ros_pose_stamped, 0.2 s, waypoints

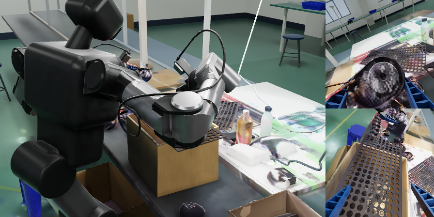R 311 -202 357, 29 78 -55, 94 -14 31, 100. L 496 193 311, 86 -47 -18, -50 -80 -32, 79. Camera -689 -1035 844, 68 63 -38, 68 -73 0
right_pose: {position: {x: 0.3114, y: -0.2020, z: 0.3570}, orientation: {x: -0.616, y: -0.628, z: -0.433, w: 0.194}}
right_gripper: {position: 0.1004}
left_pose: {position: {x: 0.4965, y: 0.1931, z: 0.3114}, orientation: {x: 0.703, y: -0.309, z: 0.638, w: 0.054}}
left_gripper: {position: 0.0786}

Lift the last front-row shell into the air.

right_pose: {position: {x: 0.3116, y: -0.1975, z: 0.3578}, orientation: {x: -0.627, y: -0.606, z: -0.440, w: 0.214}}
right_gripper: {position: 0.1010}
left_pose: {position: {x: 0.4965, y: 0.1932, z: 0.3116}, orientation: {x: 0.703, y: -0.308, z: 0.638, w: 0.053}}
left_gripper: {position: 0.0383}
